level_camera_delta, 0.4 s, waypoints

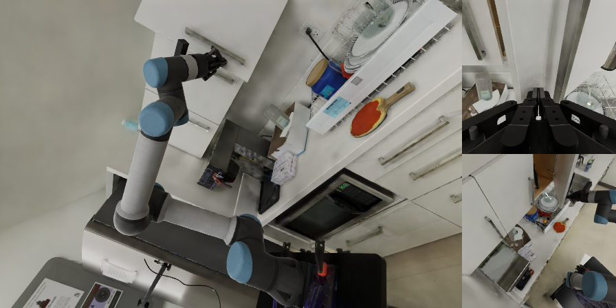R 23 -49 878, 41 49 77, 89 0 -46, 1. Camera 539, -30 15 94, 46 89 0

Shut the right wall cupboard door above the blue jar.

R482499586508513495499
